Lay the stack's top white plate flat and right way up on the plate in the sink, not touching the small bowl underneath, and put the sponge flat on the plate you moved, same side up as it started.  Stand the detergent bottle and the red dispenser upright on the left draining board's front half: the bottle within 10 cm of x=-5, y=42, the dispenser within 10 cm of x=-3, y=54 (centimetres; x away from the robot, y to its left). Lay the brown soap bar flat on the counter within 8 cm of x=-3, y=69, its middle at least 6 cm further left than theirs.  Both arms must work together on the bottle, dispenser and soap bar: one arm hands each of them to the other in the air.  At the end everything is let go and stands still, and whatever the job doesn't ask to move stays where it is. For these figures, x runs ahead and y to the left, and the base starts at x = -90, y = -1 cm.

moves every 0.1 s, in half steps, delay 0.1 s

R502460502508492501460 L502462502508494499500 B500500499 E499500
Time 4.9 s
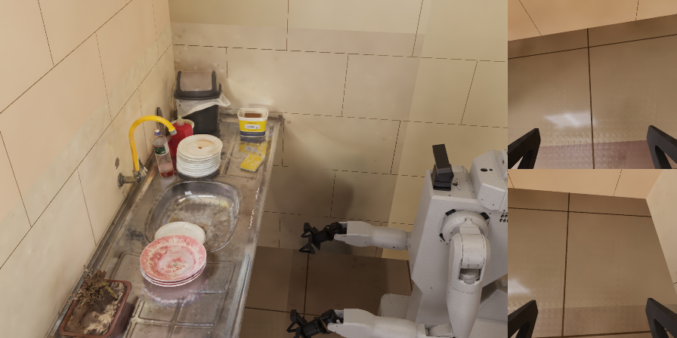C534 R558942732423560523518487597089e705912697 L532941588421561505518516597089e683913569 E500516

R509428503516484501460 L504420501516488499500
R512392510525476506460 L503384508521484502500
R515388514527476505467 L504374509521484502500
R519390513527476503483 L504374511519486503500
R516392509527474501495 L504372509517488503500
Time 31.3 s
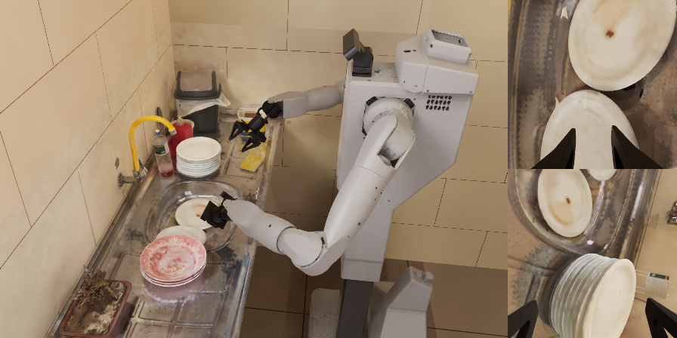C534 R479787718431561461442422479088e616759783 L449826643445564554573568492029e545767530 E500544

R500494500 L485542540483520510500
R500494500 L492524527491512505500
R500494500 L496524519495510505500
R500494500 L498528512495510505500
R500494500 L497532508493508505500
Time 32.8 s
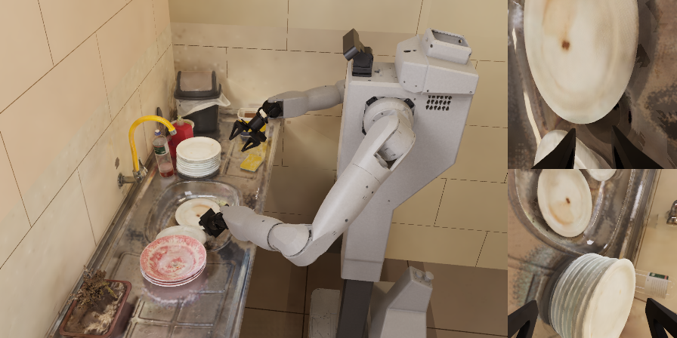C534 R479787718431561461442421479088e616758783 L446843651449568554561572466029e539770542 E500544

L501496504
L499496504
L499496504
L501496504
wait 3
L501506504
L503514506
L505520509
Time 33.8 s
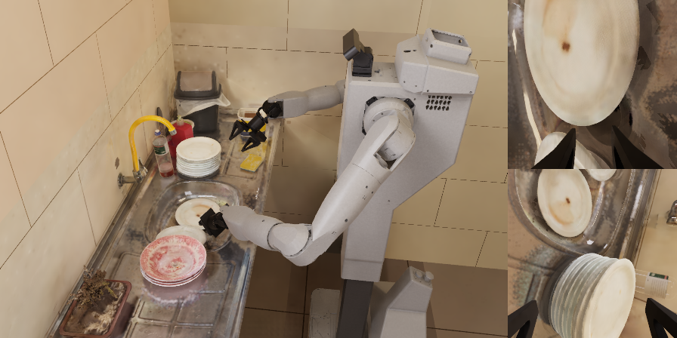C534 R479787718431561461442421479088e616758783 L446844652449567554560572466029e538771543 E500544

L510524511
L508524511
L506520511
L502508514
L500502514
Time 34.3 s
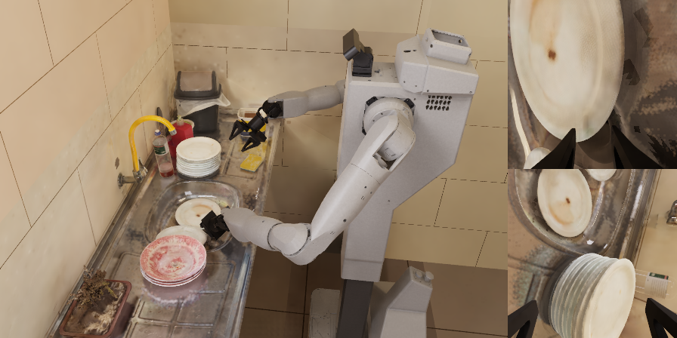C534 R479787718431561461442421479088e616758783 L447848654449567554560572466029e539773546 E500544

L499500510
L499500510
L497500510
L497500510
L498500512
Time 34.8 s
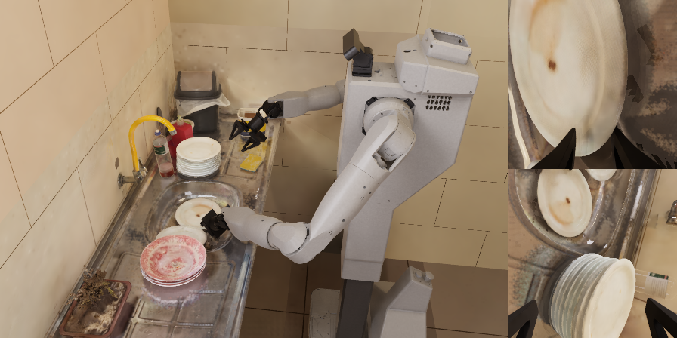C534 R479787718431561461442421479088e616758783 L447849658450567554561572466029e538774548 E500544

L499500506
hold
hold
hold
hold
L498496498
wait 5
L500498500500500500470
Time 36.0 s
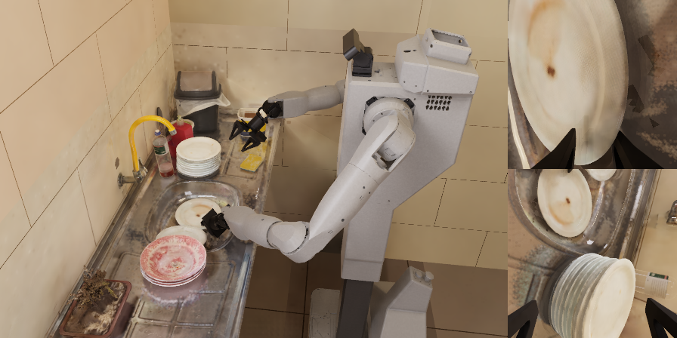C534 R479787718431561461442421479088e616758783 L448850659450568554561572466029e538774549 E500544

L500498500500500500470
L500498498500498498482
L507510493497498494488
L505510493498498498488
L505508495498498498488
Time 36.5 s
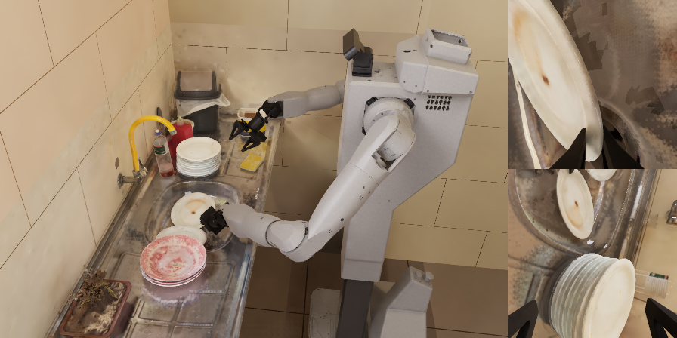C534 R479787718431561461442421479088e616758783 L446847660449566555559574467012e537774550 E500544

L505508495
L505508495
L504500499
L503492504498502500490
L501482508498504502490
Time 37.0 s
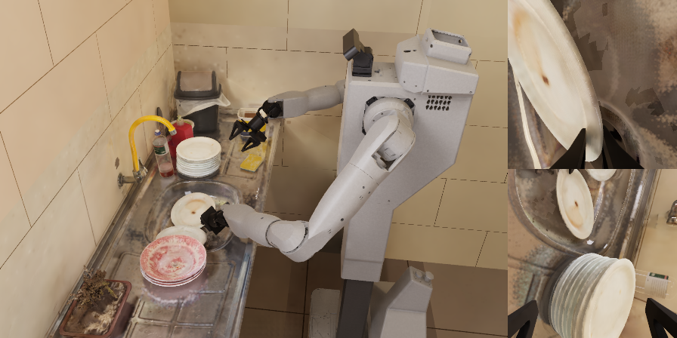C534 R479787718431561461442421479088e616758783 L446847660448566554559573467012e537774550 E500544

L500474512501506506490
L498462514506506511490
L496450517508508517490
L494440513511508521490
L492434513513508524490
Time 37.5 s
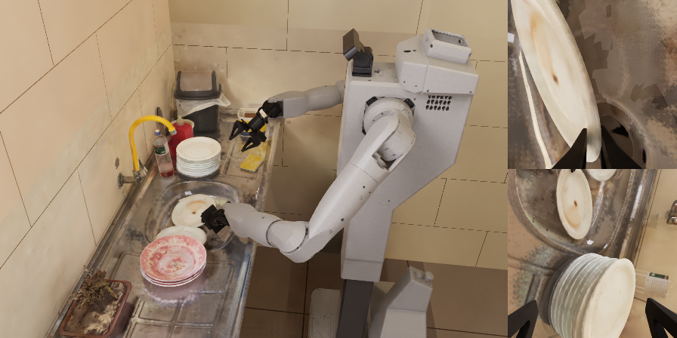C534 R479787718431561461442421479088e616758783 L446844660446564555554576465010e537773548 E500544

L490428514516508526490
L492426513516508528492
L495424511516508528493
L495422509516506526494
L493414505518502528495
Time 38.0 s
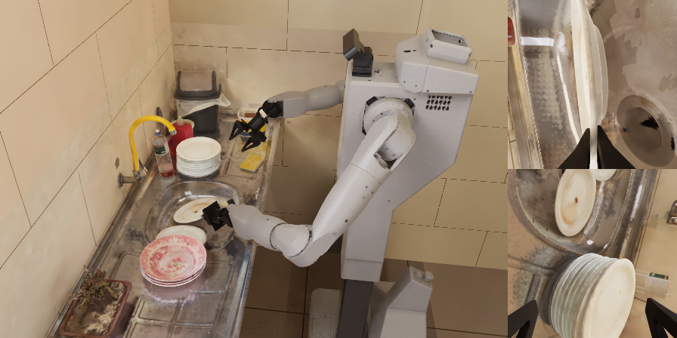C534 R479787718431561461442421479088e616758783 L447835659439550562540586469005e540772542 E500544

L491404505520500530495
L487394506520500532495
L489398506518500530495
L491424509515502520495
L492444513510504513495
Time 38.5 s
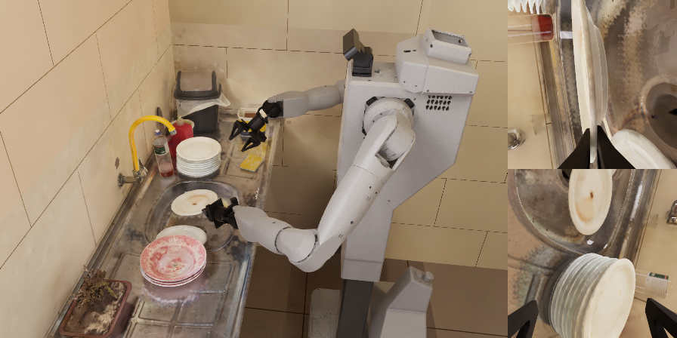C534 R479787718431561461442421479088e616758783 L447825656431535564526594477005e544771537 E500544

L490450515510504511495
L491448519510504511495e501502506
L491448521510504511495
L491450521510502511495
L495460521507504507495
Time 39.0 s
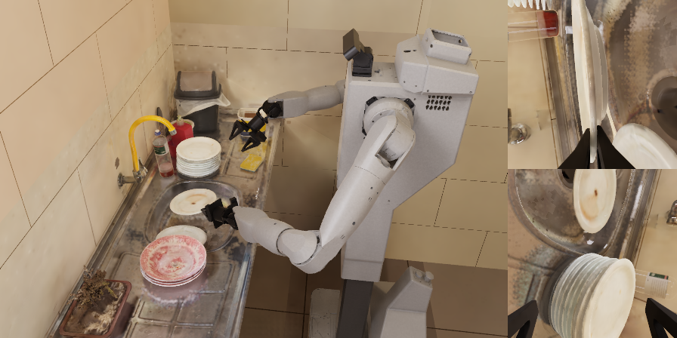C534 R479787718431561461442421479088e616758783 L447822656431532565523595479005e545772536 E500544

L496472513505502505495
L494482503
L496492499
hold
hold
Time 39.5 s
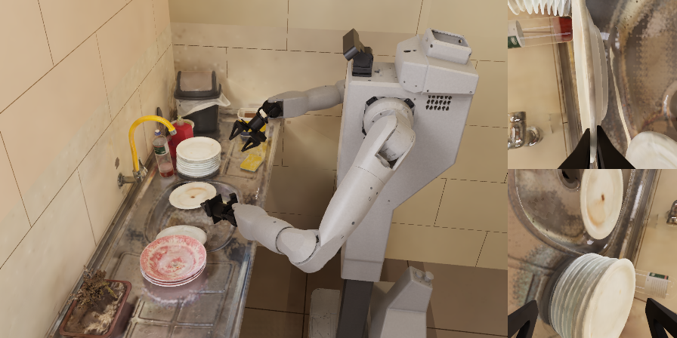C534 R479787718431561461442421479088e616758783 L446819657431529566521596480005e544772536 E500544

hold
hold
L500496500
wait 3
L501494496498488500495
L503492492494476499495
L509492493494468499495
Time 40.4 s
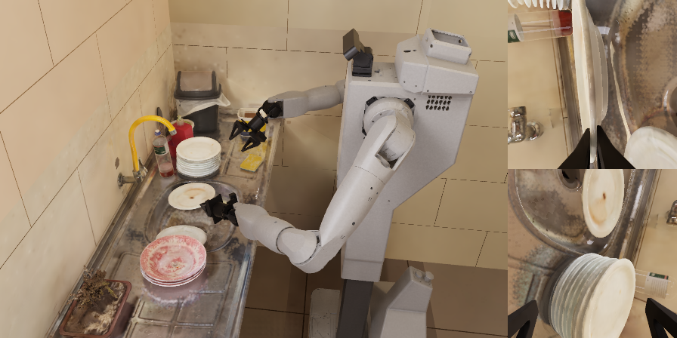C534 R479787718431561461442421479088e616758783 L446818656427529561522596480005e545772537 E500544

L514492496494466499495
L514492496494466499495
L513492494494466499495
L509490493494464501495
L509490491492464501495
